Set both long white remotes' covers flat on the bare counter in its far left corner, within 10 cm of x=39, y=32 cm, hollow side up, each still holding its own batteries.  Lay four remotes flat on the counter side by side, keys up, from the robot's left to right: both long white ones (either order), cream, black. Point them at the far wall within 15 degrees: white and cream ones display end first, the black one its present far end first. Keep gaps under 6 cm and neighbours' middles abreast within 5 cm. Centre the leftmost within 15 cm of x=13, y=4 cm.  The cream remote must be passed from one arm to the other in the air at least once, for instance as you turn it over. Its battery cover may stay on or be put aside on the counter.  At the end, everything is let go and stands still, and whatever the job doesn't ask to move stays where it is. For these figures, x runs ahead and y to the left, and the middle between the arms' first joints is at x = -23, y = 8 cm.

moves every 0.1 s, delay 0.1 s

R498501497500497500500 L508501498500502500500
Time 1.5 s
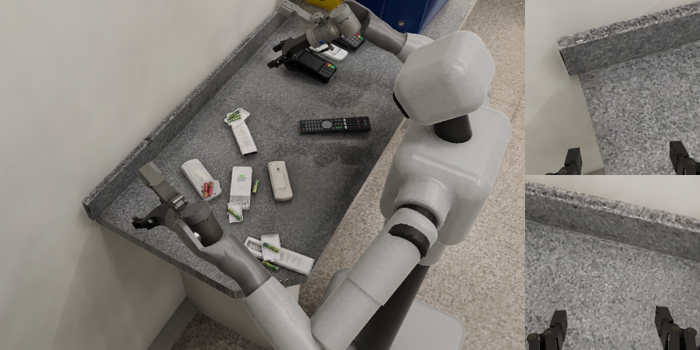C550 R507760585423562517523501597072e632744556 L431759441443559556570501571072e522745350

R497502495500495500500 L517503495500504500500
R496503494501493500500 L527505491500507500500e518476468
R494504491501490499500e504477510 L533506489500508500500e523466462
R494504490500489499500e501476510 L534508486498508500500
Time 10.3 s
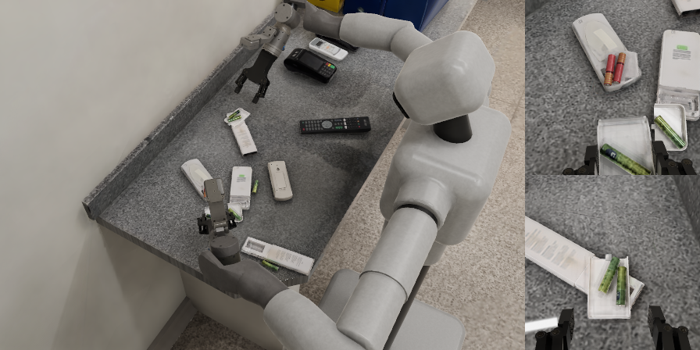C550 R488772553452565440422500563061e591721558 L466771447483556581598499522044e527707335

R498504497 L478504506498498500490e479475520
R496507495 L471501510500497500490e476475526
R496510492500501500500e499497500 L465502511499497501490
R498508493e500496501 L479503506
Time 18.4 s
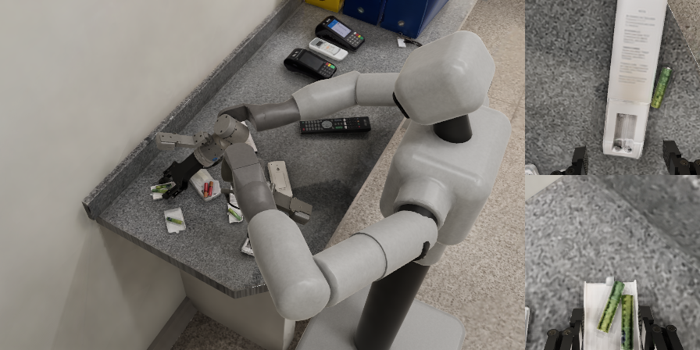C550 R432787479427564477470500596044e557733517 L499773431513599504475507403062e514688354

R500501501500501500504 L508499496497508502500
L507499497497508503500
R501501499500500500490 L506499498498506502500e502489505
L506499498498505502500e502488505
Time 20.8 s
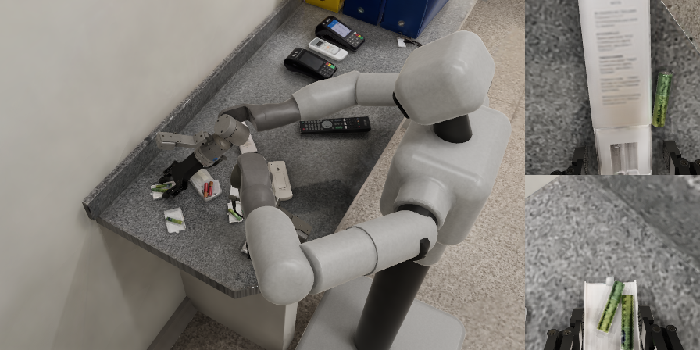C550 R432787479426564478471500596044e558733517 L498788431507600496461499408062e509690361

R500500499500500500504
hold
R500500499500499500490
R500500500500500500515 L499501500500500500468
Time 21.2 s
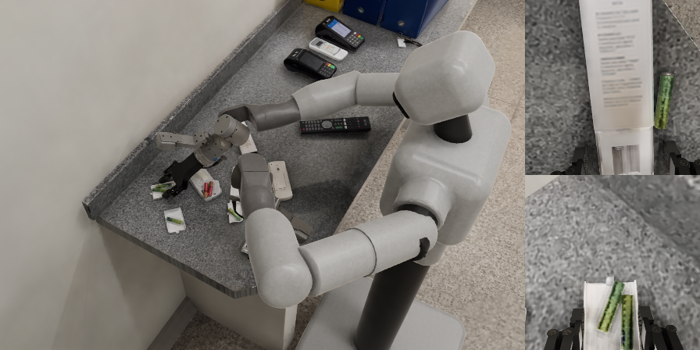C550 R432787479426564477471500596044e558733517 L498788431508600496461500408062e508691360

R500501500500500500516 L499500500500500500468
R500500499500500500512 L500500500500500500479
L500500500500500499486
L500500500500500499486
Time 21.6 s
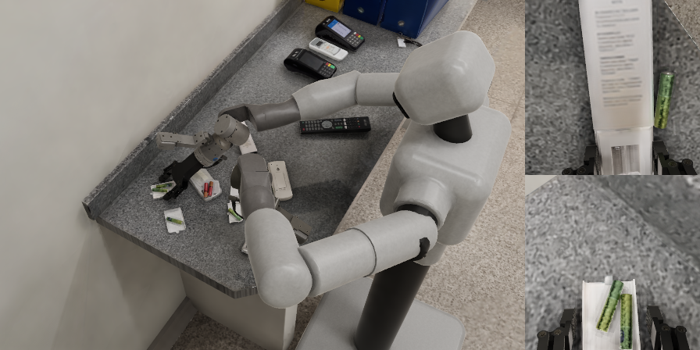C550 R432788479426564478471500596059e558733517 L497788431508600496461500408045e508691360

L500500500500500500486
hold
hold
hold
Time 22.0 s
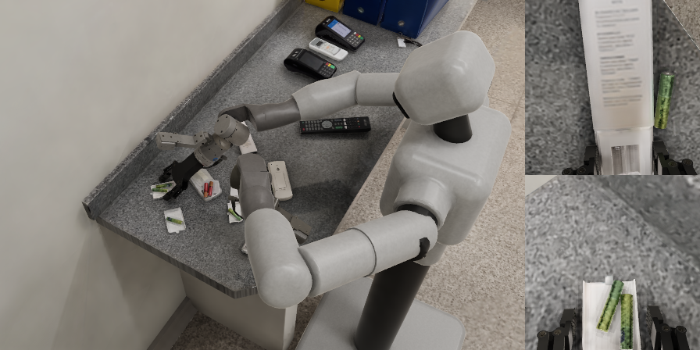C550 R432788479427564478471500596059e558732517 L498788431508600496461500408045e509691360

R500492499 L500492500
R500484499 L500484500
R503470500498498501500 L499473502504502502490
R507460500496497502500 L499467503507503503490
R517464498493493503506 L499470505512504504490
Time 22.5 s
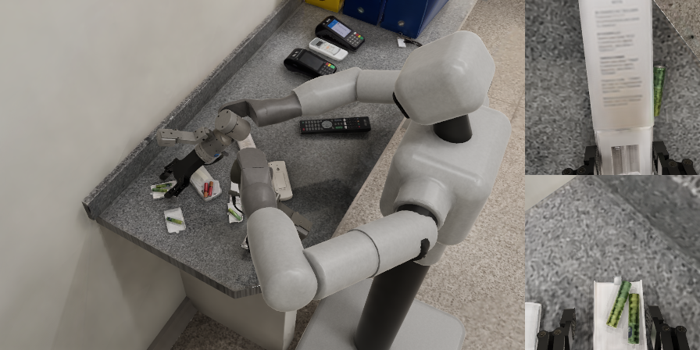C550 R435780478428564474469503595059e559731522 L498779431507600500459503409045e512691355

R525472494490490503506 L499477507515506505490
R518484499493493502500 L501487505511504503490
R519487497492493502500 L501488505511504503490
R527484493489490503500 L500485506514506505490e521516474
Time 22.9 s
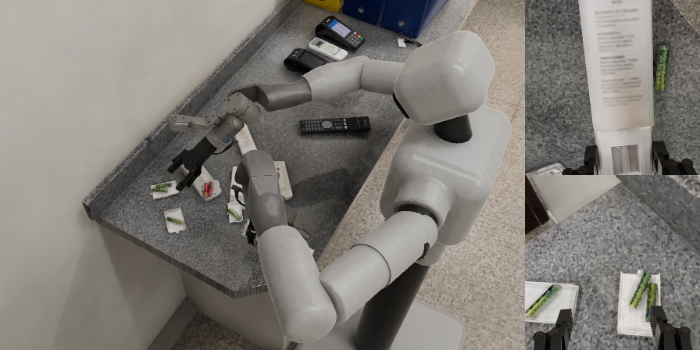C550 R444772474431558457456513589064e565731532 L497772433502599517452516414045e519696345

R521488499492493502500 L501488504511504504490e518512480
R521488498492493502500 L502488503511504503490
R527483493489490503500 L501486505514506504490
R521488498492493502500 L501488505512504503490
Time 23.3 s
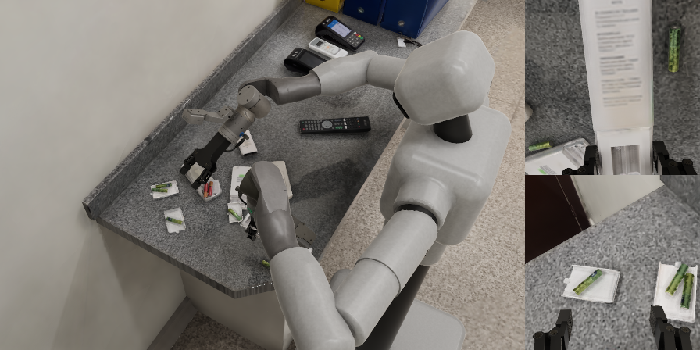C550 R455768471436549441444524579064e572733540 L497767435498594535444528422045e526703337

R521488498492492502500 L501487505512504504490
R528483494489489503500 L501485506514506505490
R520488499492493502500 L501488504511504503490
R521488498492493502500 L501488504511504503490
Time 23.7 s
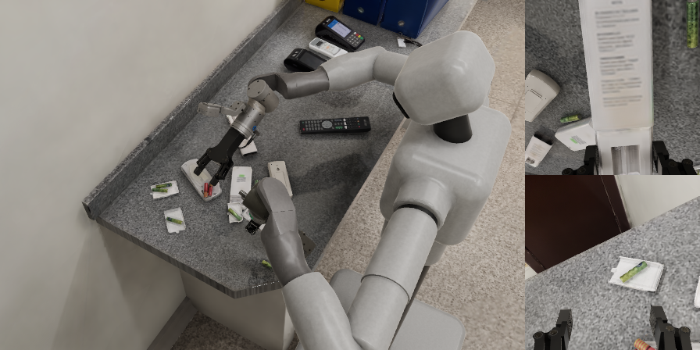C550 R465764469444541428435531569064e578734545 L498762437497587550438537431045e533714331

R528484494489490502500 L501484506514505505490
R521488498492493502500 L501487504511504503490
R520488497492493502500 L501487504512504503490
R528484494490490503500 L500485505515505505490
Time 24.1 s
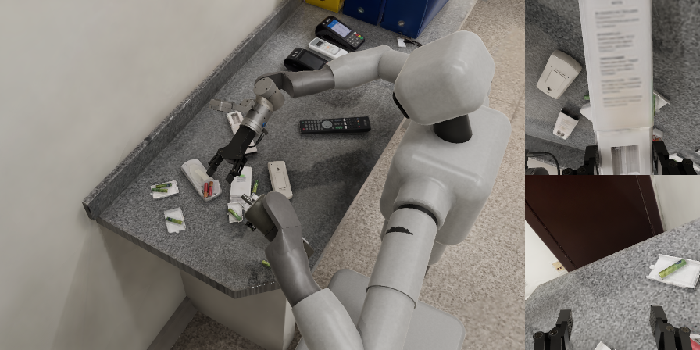C550 R475759465453529416426538555064e582736548 L498757439496577564431544443045e540723329

R521489498492493502500 L501489504511504503490
R521488498492493502500 L502488505511505503490
R527484495489490503500 L501485506514506504490
R520488497492493502500e507509500 L501488505512504502490e512514500
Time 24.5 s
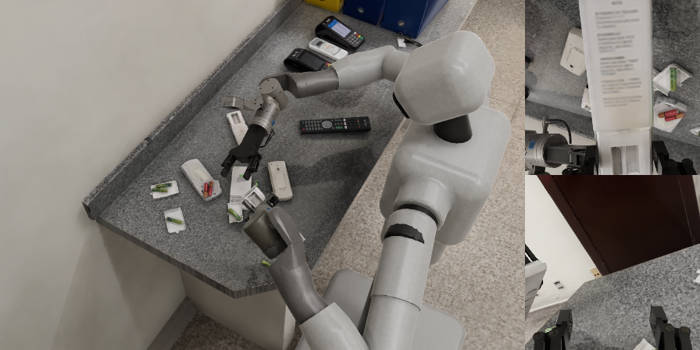C550 R486754463465516408418542538064e585738549 L498752441497564577424549457045e546733329

R521489497492493501500 L501487505512504503490e512508499
R528484495489490502500 L501487504513505504490
R521489497492493502500 L500489503511504502490
R519490497493494502500 L500488504511504503490
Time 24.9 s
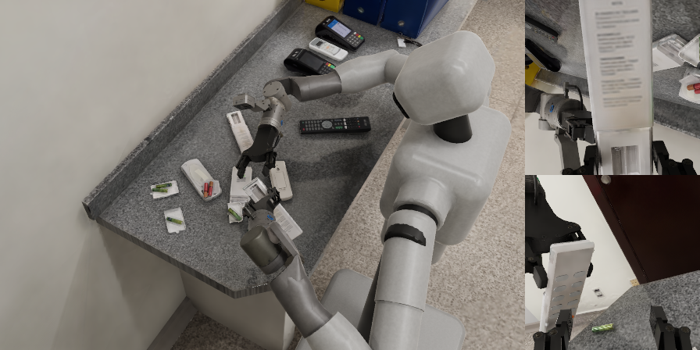C550 R496750460476504403414545523064e588741549 L498746443500550587419551470045e550738329

R522487496491492503500 L500486505513505504490e508495496
R519489497492493502500 L501488504511504503490e507488493
R513492498494495501500 L501491502510505503490
R510493498496496502500 L501488504513506504490
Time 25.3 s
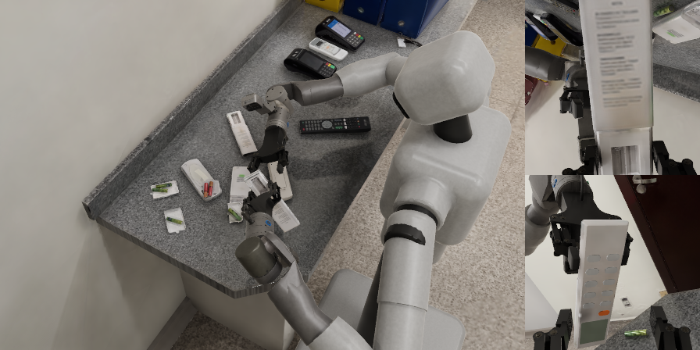C550 R504746458486493401411545509064e589743549 L499740444504534594414550486045e552738329

R507494499497498502500 L500492503510504503490
R502497501 L500493502508503502490
R500497501 L500492502508503502490
R499497502 L499493502508503502490
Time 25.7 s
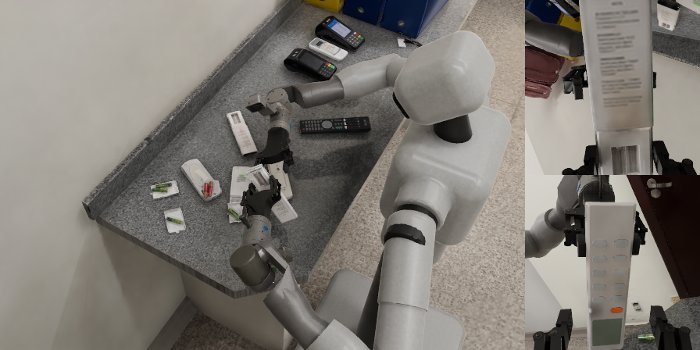C550 R506746458489491401411544506064e589743548 L499736446508521597412547497045e552739329

R499498502 L500493502507503502490
R498498502 L500496502505502501490
R498498502 L500496502505502501490
R499498502 L501495502506503502490
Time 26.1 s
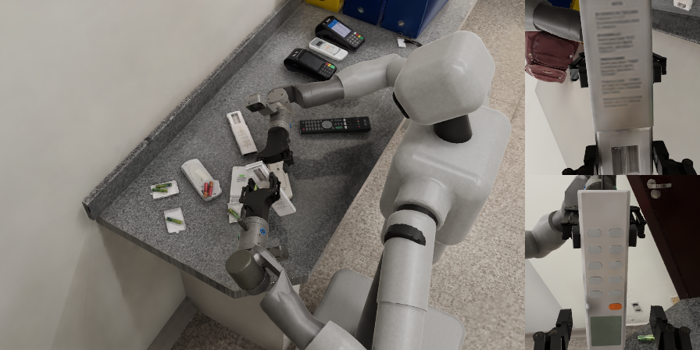C550 R506745458488491401410544506064e589743548 L499734446511512599411545504045e552739329

L500497501504502501490
L500500501
hold
hold
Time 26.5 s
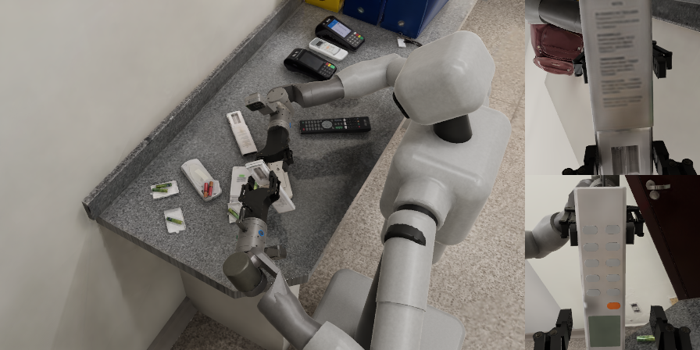C550 R506745458488490401410544507064e589743548 L499733446512509599411544507045e551739329

hold
R500499493
R500498486
R501496475
R501495468500499498500
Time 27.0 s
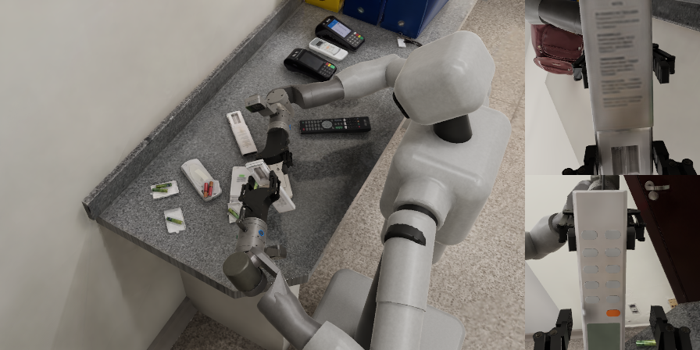C550 R505744454487491401410543508064e588744547 L499733447512509599411544507045e551739329

R502496472
R502498479
R501500489500499500467
R502501495500499499467
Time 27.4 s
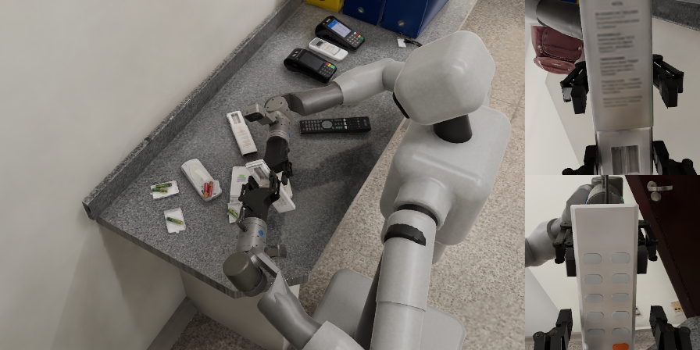C550 R505742445488491401410544507054e586745545 L499733447512509599411544507045e551739329

R501502498500500499478
R501503498500500499487
R501503498500500499487
R501503499500500499487
R501502499 L500499500500500500522
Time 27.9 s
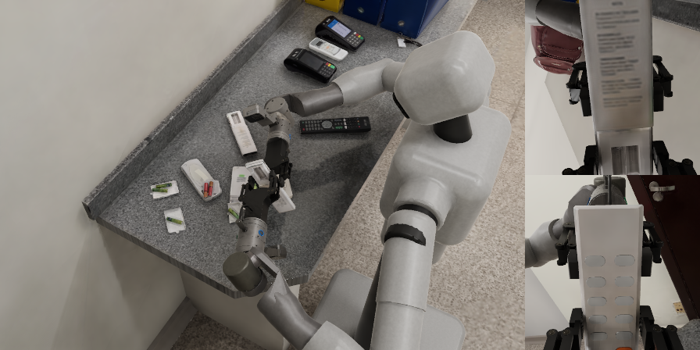C550 R505742445488491401411544507045e585745545 L499733447512509599411544507045e551739329

R501502499 L500499500500500500522
R501502499 L500500500499500500517
hold
hold
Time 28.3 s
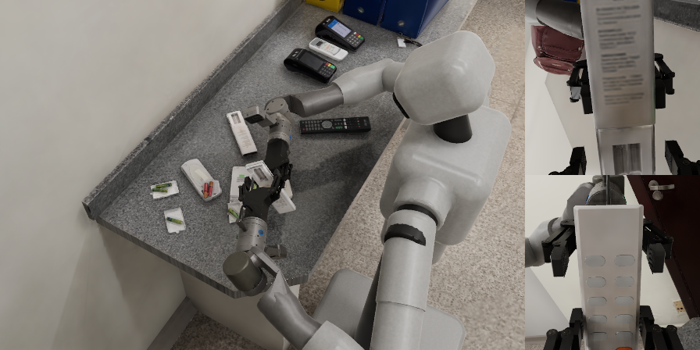C550 R505743445488491401411545507045e586745545 L499733447513509599411544507065e551739329

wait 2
R501501506500500501490
R502502512501499502490
R504506524505498505490
R505508533508497508490
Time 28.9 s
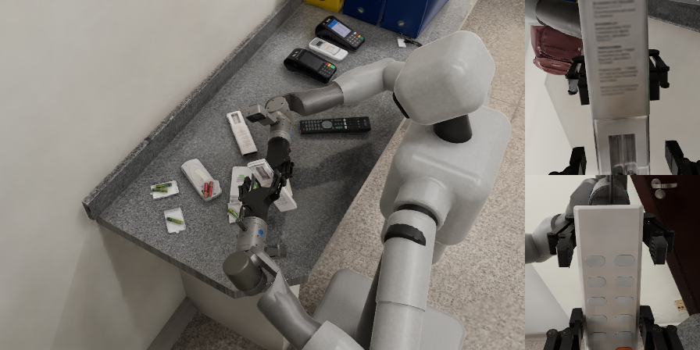C550 R507744449491493401409542505045e587744547 L499733447512510599411544507065e551739329

R502505525506499506490
R503507523508497507490
R509510528511494510490
R508510528513495512490
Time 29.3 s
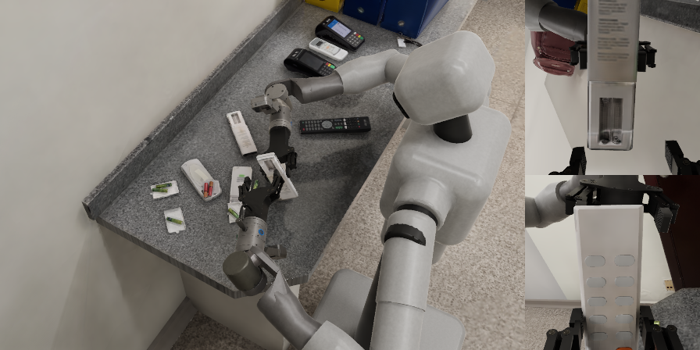C550 R510748460498505400405531504045e588739550 L499733447512510599411544507065e551739329

R509510521513494512490
R510509516513493512490
R509509515513493511490
R510509515514493511490e499475508 L499499493
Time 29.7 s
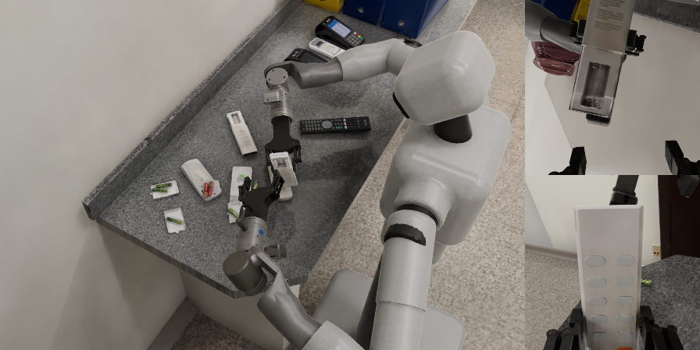C550 R515753467505524403401515499045e588732553 L499733447512510599411544507065e551739329

R510508515514492512490e500473508 L499498485
R510509516514492512490 L496501485500497499500
R510509515513492511490 L494504490500495497500
R510508514511492509490 L497510509498494495500
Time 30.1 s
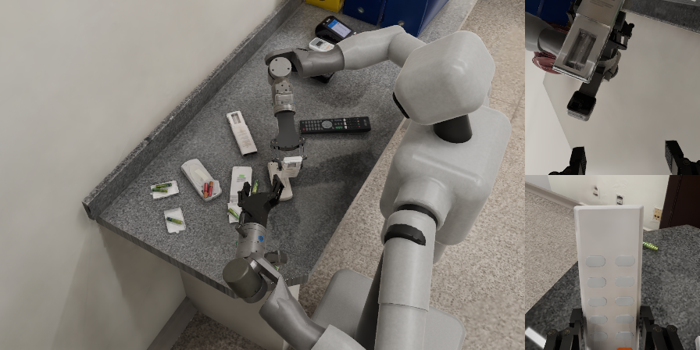C550 R519758473510544411401500489045e588723556 L498733442510510599411546504065e554741329

R508506513510492508490e500476504 L499513526498492494500
R506505511509494507490e499474504 L503512528498494495500
R505504511509495507490 L503511529498495495500
R506505511508494507490 L502512532497495494500
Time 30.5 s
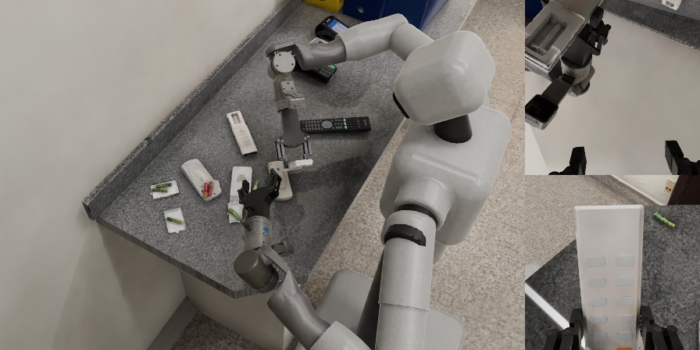C550 R523761477514556418403493479045e588716557 L497739452499513599416553492065e553741330

R506505511508493507490 L504514535497496494500
R503503507505496504490e499479500 L504508521498498497500
R503502508505496504490e498475500 L504509521497499497500e480484501
R505506513509493506490 L501512528496497495500e468476503
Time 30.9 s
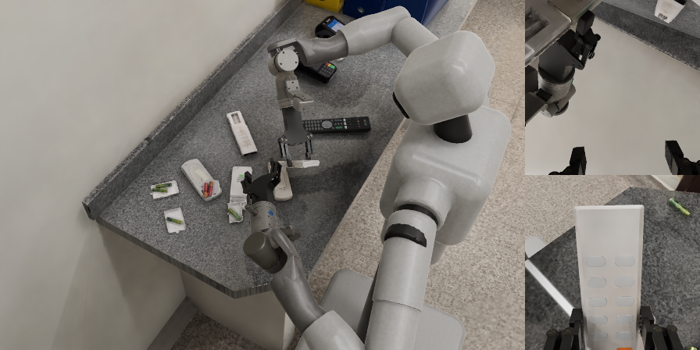C550 R525763480516563424405489471045e589711557 L497743463495517598420558486065e545739331

R506505512509492506490 L504516532494497495500
R506505511509492506490 L506516532492499496500
R506505511509492507490e500476498 L506514533491501497500
R506504510508493506490e500472497 L505509532493501498500
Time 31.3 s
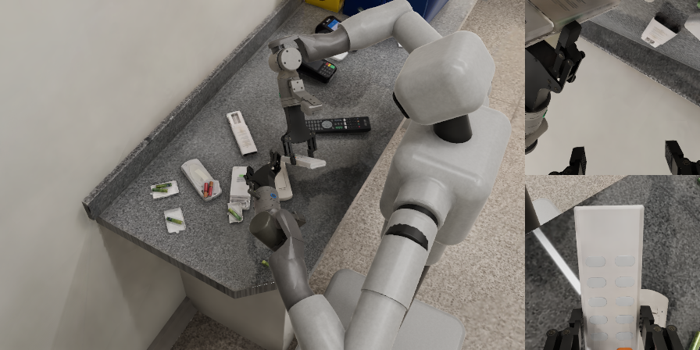C550 R528766484518574435410485458045e589705557 L499751475494530595425561475065e533738338

R507505515510491506490 L505510532491503499500
R507507517512489507490 L507514532488505500500
R504504510508493505490 L504506522493503500500
R505503509507492505490e501476495 L505505516492505502500
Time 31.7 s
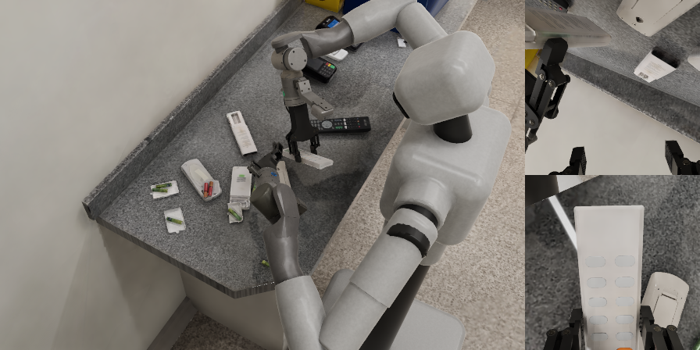C550 R530768490519583448417485446045e589697556 L501756486497543590424558470065e524749352

R507507515510489507490e502471494 L506512515487507504500
R508507520514488508490 L507510516486508505500
R509507518513488508490 L507509514486509506500
R509506516512487508490 L506508511486509507500e472480526
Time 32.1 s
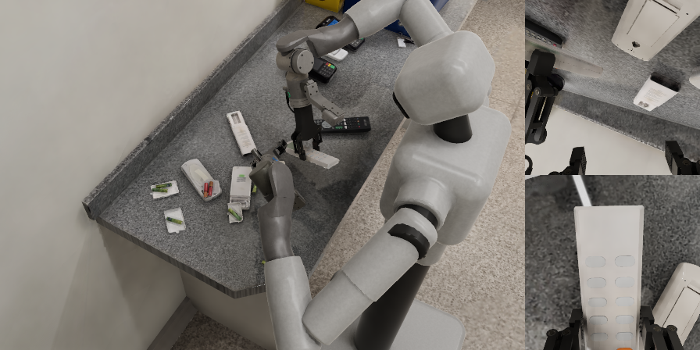C550 R534772496517592465429487431045e590689555 L504762490503561579417546467065e515749363

R508507517512487507490e504474492 L506508509486509507500e472474524
R508506517512487507490e504470490 L505508505485509508500
R508506521514487507490 L506507504486510509500
R507511517512489506490 L506507504486510509500
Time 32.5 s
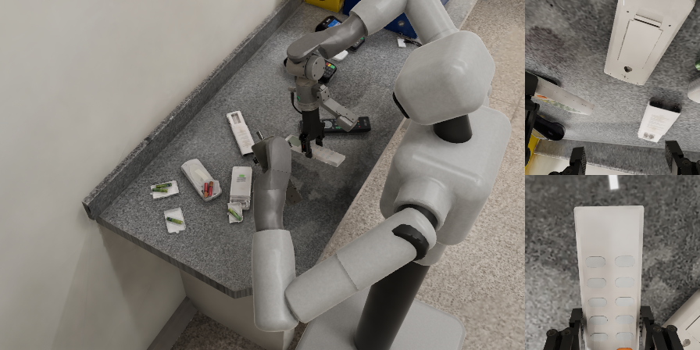C550 R537775504512598486444495418045e592682553 L507766492505577564409530471065e506740373

R507516513509490506490 L506508503486509509500e480464523
R505510507505494503490e501489495 L503503503492505506500e486468511
R503510502e497490493 L500502501494503505500
R499512504502499501490 L501504500494503504500
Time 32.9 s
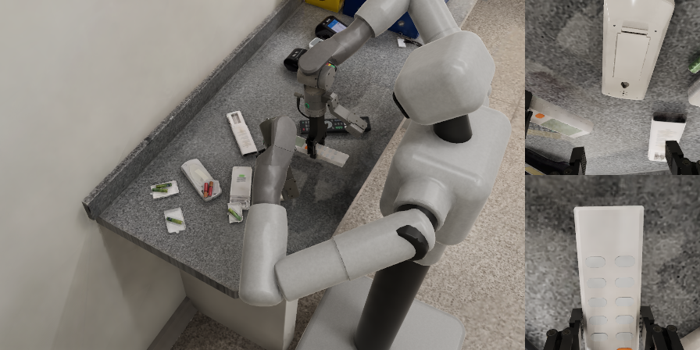C550 R539780507509599494452499413045e592680552 L508768492503585553405518475065e500731380

R500514503 L503503501494504504500
R501512501 L502502501495503503500e494476507
R501509501501499500490 L501502501496503503500e494475505
R500507501 L498501500497502503500
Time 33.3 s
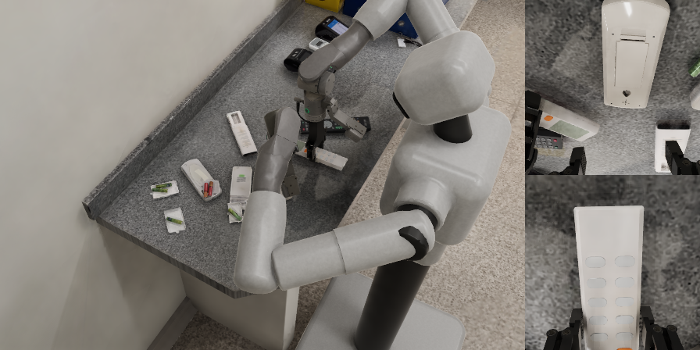C550 R539785508508600496452500412045e590681551 L510769492501589546403512479065e498725384

R500506500 L501503500495503504500
R500507500 L504505500492505506500
R500507500 L504505500492505506500e496471518
R500504500 L502503501493504505500e497470514
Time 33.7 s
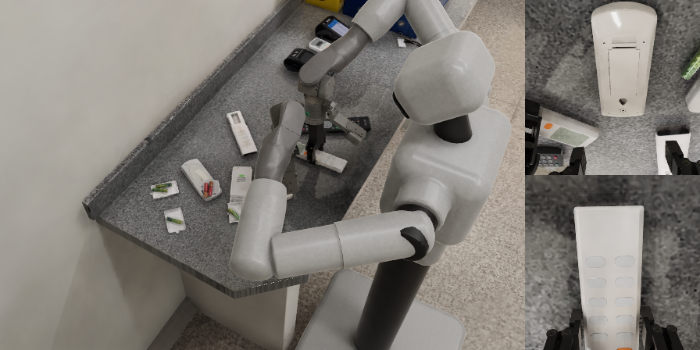C550 R539788508508600496453500412045e589681551 L511771492499592538401505484065e497718388

L498502500494503505500
L499501500497502503500
Re501504503
Re501504503
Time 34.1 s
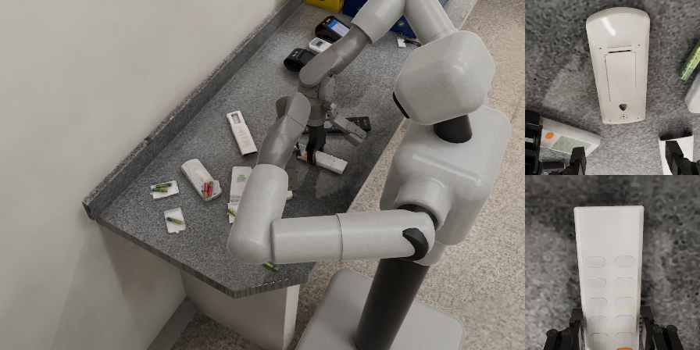C550 R539788508508600497453501412045e589682551 L511771492496594534401500486065e497712391

hold
hold
hold
R499499501500500501517
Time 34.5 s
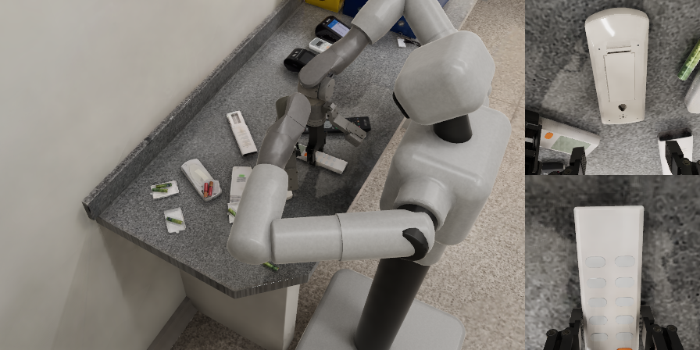C550 R539788508508600496453501412045e589683552 L511771492495594534401500486065e497712391

R499499501500500500517
R500500499500500500513
hold
hold
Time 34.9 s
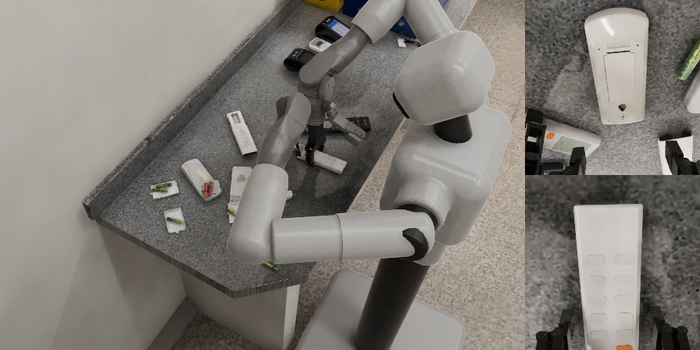C550 R539788508507600496452500412060e590683552 L511771492495594534401500486065e497712391

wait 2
R501493500
R501486500
R500475505500498501500
R501468509500496502500
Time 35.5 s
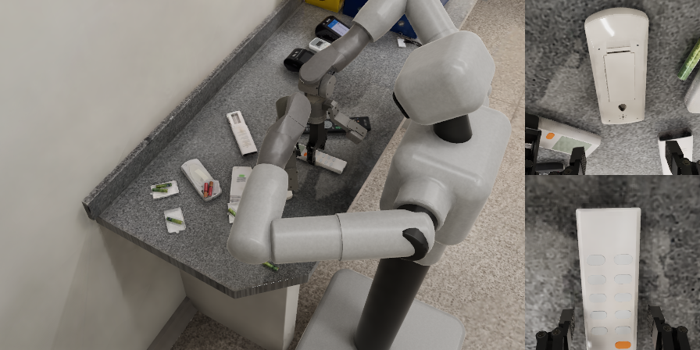C550 R540783508508600496454501411060e593681553 L511771492495594534401500487065e496712391

R503473518501491505507
R505482525502487508507
R509489529501486508500
R511492530501486508500
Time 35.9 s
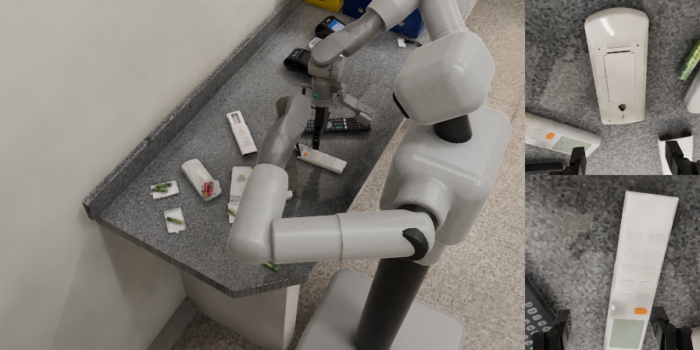C550 R542775517499600499471499404067e605680556 L511771492495594534401500487065e496712391

R511494530501486508500
R510494525501487506500
R508495518500492504500
R505496514500493504500
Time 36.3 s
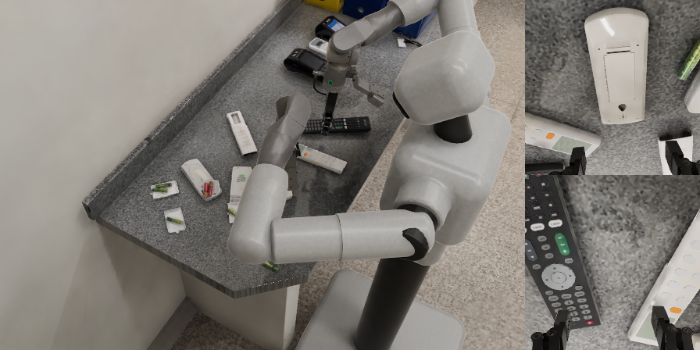C550 R546773527491600500489499401067e619686561 L511771492495594534401500487065e496712391

R504496513500493504500
R504497511500495504500
R504498509500496503500
R504499507500496502500
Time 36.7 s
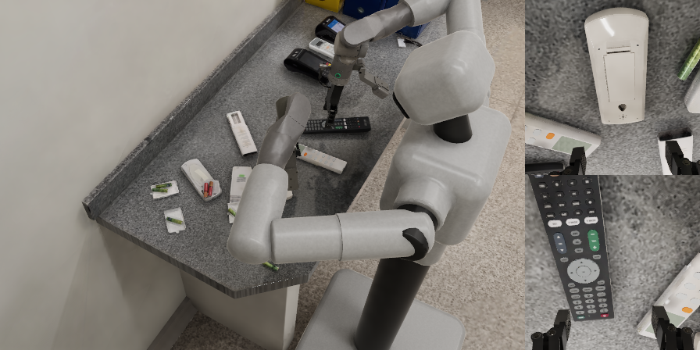C550 R548772532486599500498500400067e627690563 L511771492495594534401500487065e496712391

R502499506
R502499505499498501500
R502499507500497502500
R503499507500497502500
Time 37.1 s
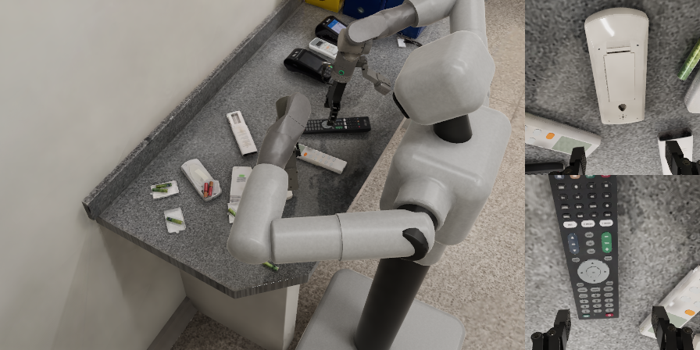C550 R548771535483599500502501400067e630693563 L511771492495594534401500487065e496712391

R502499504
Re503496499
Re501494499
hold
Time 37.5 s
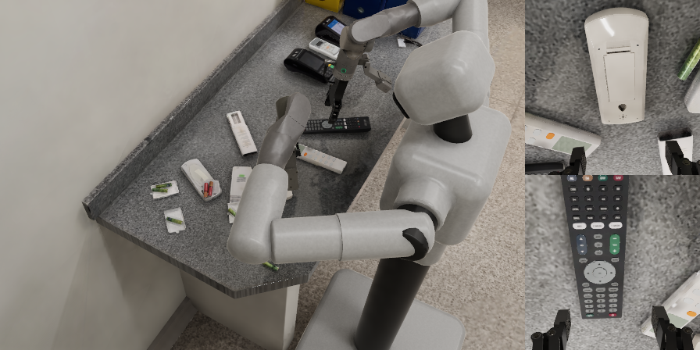C550 R549771535483598499504500400067e632694563 L511771492495594534401500487065e496712391

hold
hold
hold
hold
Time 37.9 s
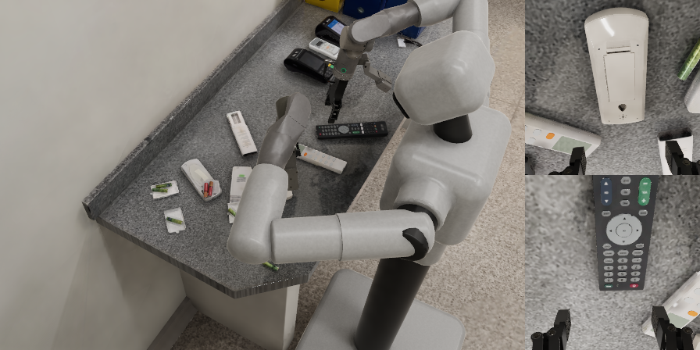C550 R549771536483598499504500400067e633693563 L511771492495594534401500487065e496712391

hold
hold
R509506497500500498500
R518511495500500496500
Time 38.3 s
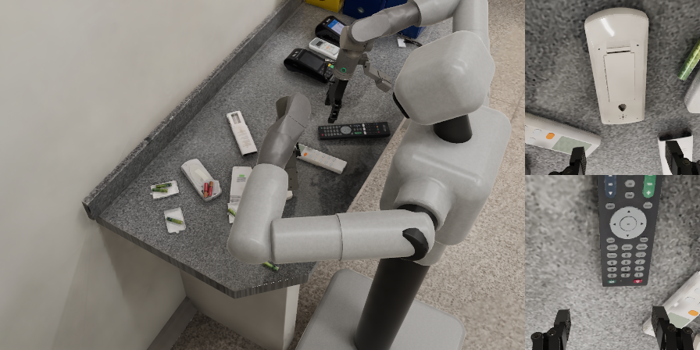C550 R550772536483599500504500400067e633693563 L511771492495594534401500487065e496712391

R526516492500500494500
R526517493500500493500
R524516493500500494500
R516511496500500496500
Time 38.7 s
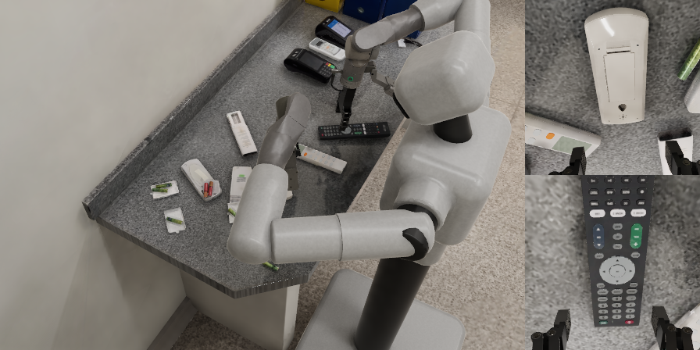C550 R559778533492600500504501400067e634694563 L511771492495594534401500487065e496712391

R510512496
R506514498
R506514497
R505512497499501498500
